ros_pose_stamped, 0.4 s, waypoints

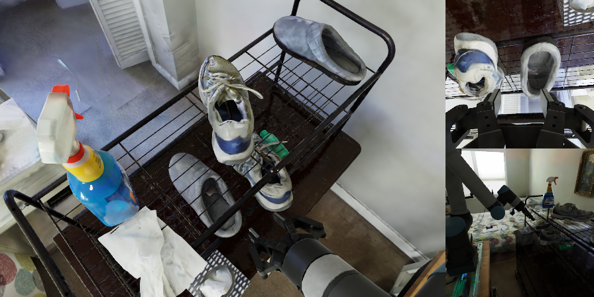R 490 96 310, 69 -11 -71, 15 99 -1, 48. Camera 460 238 866, 34 -30 -89, -65 -76 1
pose: {position: {x: 0.4901, y: 0.0962, z: 0.3099}, orientation: {x: 0.069, y: 0.923, z: -0.031, w: 0.377}}
gripper: {position: 0.0477}

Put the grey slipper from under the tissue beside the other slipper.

pose: {position: {x: 0.4862, y: 0.1808, z: 0.2846}, orientation: {x: 0.086, y: 0.920, z: -0.039, w: 0.381}}
gripper: {position: 0.0476}
